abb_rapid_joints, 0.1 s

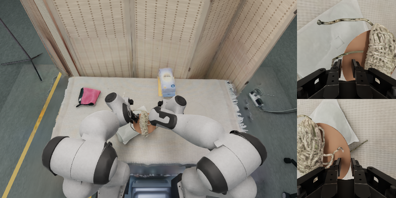R joints 3 -9 31 -155 44 151 -52, 346 6 146, 0 32 -95, 6 -95 -32, 21. L joints -5 -18 -5 -165 -37 147 -27, 346 158 140, 4 -31 -95, 7 -95 31, 22. Camera -110 48 1203, 52 2 -86, 8 -100 3
T_ROB_R: MoveAbsJ [3.3,-9.2,31.1,-155.2,44.1,150.6,-52.0], vmax, fine, tool0;
T_ROB_R: g_MoveTo 21.1;
T_ROB_L: MoveAbsJ [-5.4,-17.7,-4.7,-165.1,-37.4,147.5,-27.1], vmax, fine, tool0;
T_ROB_L: g_MoveTo 21.5;

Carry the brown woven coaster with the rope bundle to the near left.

T_ROB_R: MoveAbsJ [5.7,-3.9,35.9,-149.7,40.4,152.5,-42.5], vmax, fine, tool0;
T_ROB_R: g_MoveTo 20.9;
T_ROB_L: MoveAbsJ [-1.3,-23.7,-2.0,-168.1,-33.3,142.2,-25.8], vmax, fine, tool0;
T_ROB_L: g_MoveTo 21.7;
